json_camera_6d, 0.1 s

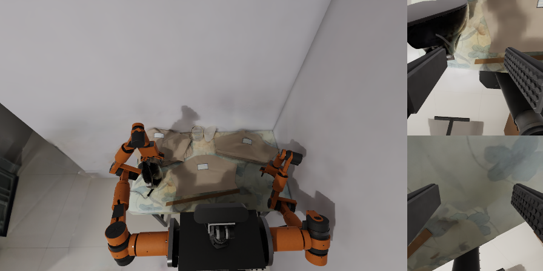R 418 283 1288, 2 58 82, 81 47 -35, 71. L -273 157 1118, 3 59 81, 99 -11 4, 60. Camera 1338, -3 -57 -82
{"right": {"position": [0.418, 0.283, 1.288], "rotation": [0.581, -0.672, 0.460, 0.814, 0.465, -0.349], "gripper": 0.071}, "left": {"position": [-0.273, 0.157, 1.118], "rotation": [-0.111, -0.802, 0.587, 0.993, -0.109, 0.038], "gripper": 0.060}}

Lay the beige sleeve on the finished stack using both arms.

{"right": {"position": [0.390, 0.271, 1.297], "rotation": [0.500, -0.713, 0.491, 0.866, 0.398, -0.304], "gripper": 0.061}, "left": {"position": [-0.229, 0.163, 1.132], "rotation": [-0.172, -0.801, 0.574, 0.985, -0.160, 0.072], "gripper": 0.048}}
